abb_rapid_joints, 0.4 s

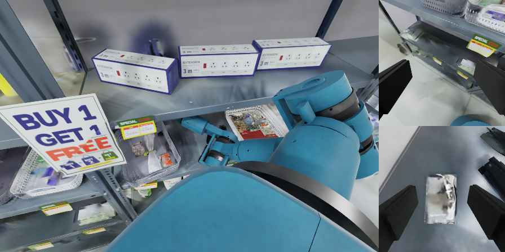R joints 135 -85 70 55 -16 -108 -74, 489 -614 49, -9 -56 -82, -98 17 -1, 57. L joints -98 -63 166 -123 36 87 -76, 487 300 117, 78 0 -62, 0 -100 0, 72. Torso joints 414. Base. Head -49 46. Camera 40 -44 772, 46 -52 -72, -75 -66 0
T_ROB_R: MoveAbsJ [134.6,-84.7,70.1,55.1,-15.8,-108.1,-74.2], vmax, fine, tool0;
T_ROB_R: g_MoveTo 57.4;
T_ROB_L: MoveAbsJ [-98.2,-62.6,165.6,-123.4,35.6,86.5,-76.4], vmax, fine, tool0;
T_ROB_L: g_MoveTo 72.0;
Set_torso [413.6];
Set_base [0.0,0.0,0.0];
Set_head [-49.0,45.7];

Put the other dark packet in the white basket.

T_ROB_R: MoveAbsJ [134.8,-84.6,70.6,54.7,-15.6,-108.0,-73.8], vmax, fine, tool0;
T_ROB_R: g_MoveTo 58.0;
Set_head [-48.8,45.7];
